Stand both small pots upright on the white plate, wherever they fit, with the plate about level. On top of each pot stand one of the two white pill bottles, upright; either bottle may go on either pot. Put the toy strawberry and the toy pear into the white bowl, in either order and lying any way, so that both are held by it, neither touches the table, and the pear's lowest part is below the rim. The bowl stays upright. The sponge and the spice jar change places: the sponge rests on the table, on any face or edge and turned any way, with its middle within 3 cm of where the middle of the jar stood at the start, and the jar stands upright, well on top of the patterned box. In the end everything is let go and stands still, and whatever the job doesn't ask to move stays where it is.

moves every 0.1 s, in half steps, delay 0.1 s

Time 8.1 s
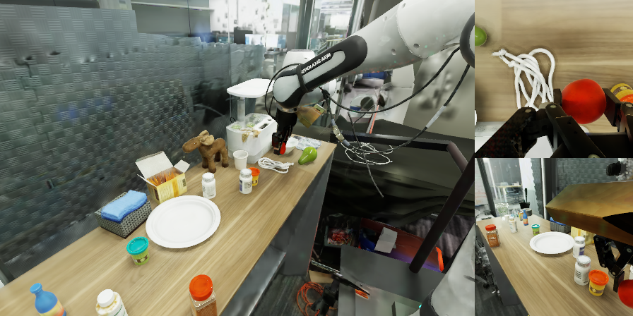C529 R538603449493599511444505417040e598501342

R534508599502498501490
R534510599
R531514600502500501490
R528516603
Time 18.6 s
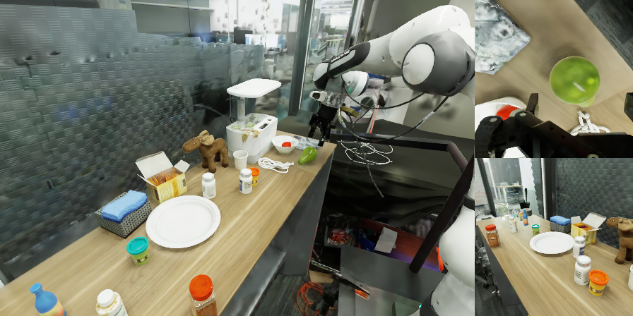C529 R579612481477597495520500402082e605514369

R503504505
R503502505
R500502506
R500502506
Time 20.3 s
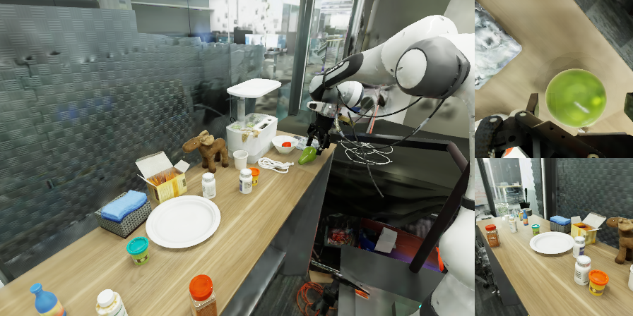C529 R579622480478597493520498402082e604517371

R489522503
R487524502
R487522502
R489516503
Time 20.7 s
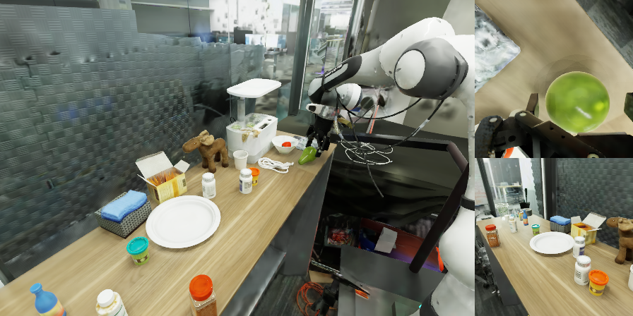C529 R578624480479597493520498402082e603517372

R489510503
R491506503
R491506503
R491506501504500501460
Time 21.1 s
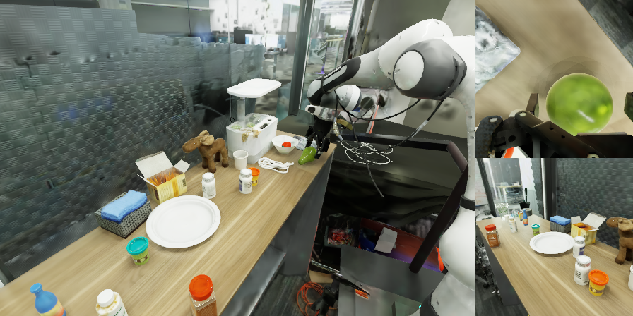C529 R578625480479598494520498402082e603517372

R492506499502500501460
R496502499502500501460
R500500500500500500460
R503502499499500502460
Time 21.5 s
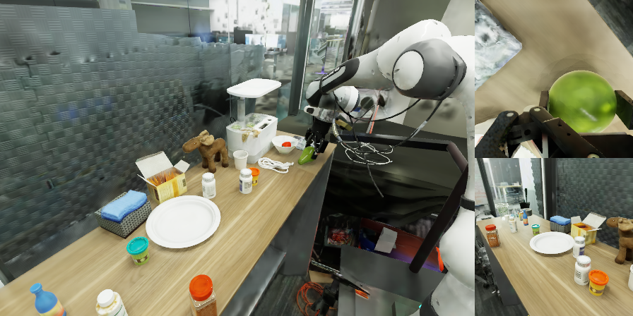C529 R577626480479598495520500402063e603517372

R503502499499500502460
R503502499500500500460
hold
hold
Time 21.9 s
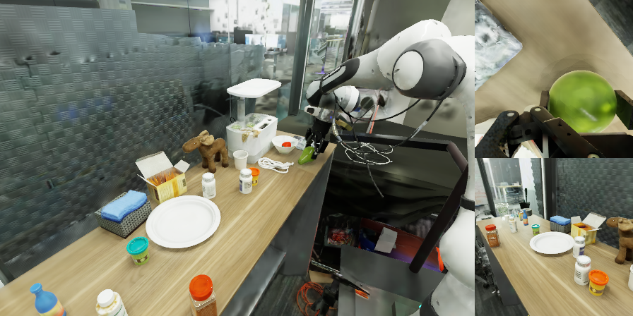C529 R577626480478597495520500402063e603517372

hold
R503480499
R503456499
R503414499
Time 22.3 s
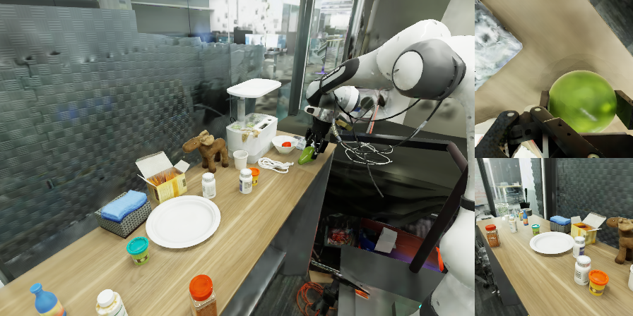C529 R577626480478597496520500402063e603517372

R501374498
R494344498498504499490
R490332499499510497490
R474362510501524496490
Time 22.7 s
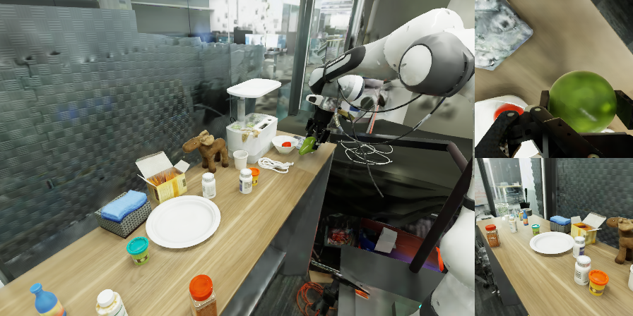C529 R576612481476597497520502402063e603514368

R460398521504538493490
R446440531505546491490
R440468537507552490490
R438492550510556488490
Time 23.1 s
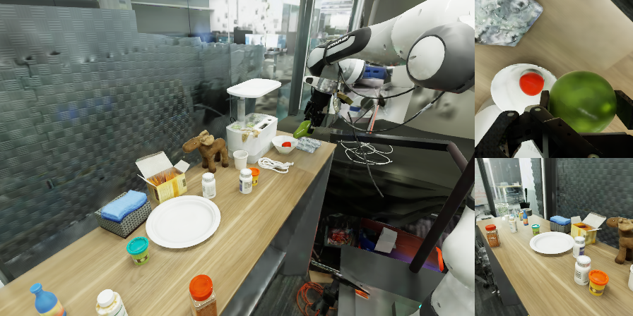C529 R569597484476597504503505400063e602511364

R439506554512556487490
R448530553511552487490
R457544549510544488490
R472540541507534490490
